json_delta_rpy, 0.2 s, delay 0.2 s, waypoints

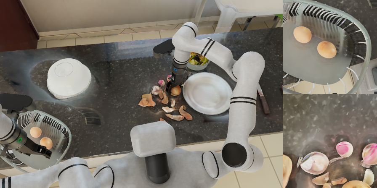R 379 -149 41, -1 -1 -100, 46 -89 1, 53. L 119 376 155, 0 0 -100, -27 -96 0, 62. Camera -137 69 883, 52 -7 -85, -13 -99 0

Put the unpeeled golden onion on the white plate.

{"right": {"position": {"x": 0.1, "y": 2.1, "z": 52.8}, "rotation": {"roll": 0.3, "pitch": 0.0, "yaw": -0.3}, "grip": 0.19}, "left": {"position": {"x": 0.4, "y": -0.5, "z": 0.5}, "rotation": {"roll": 0.0, "pitch": -0.1, "yaw": 0.0}}}
